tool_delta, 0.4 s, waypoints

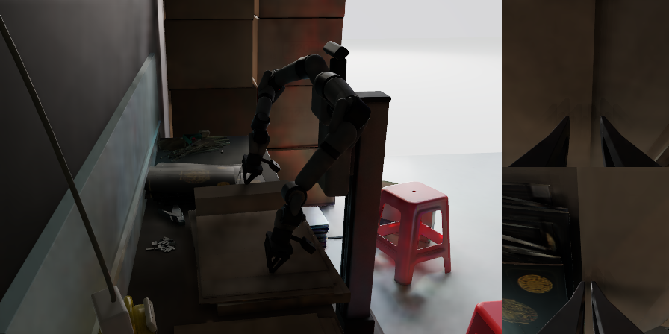R -17 749 1885, -29 95 15, 15 20 -97, 6. L 62 804 1331, -26 97 -3, 14 1 -99, 26. Camera 872, 0 34 94, 100 0 0

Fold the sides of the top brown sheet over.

R500500500500500500494 L503502510499500500501
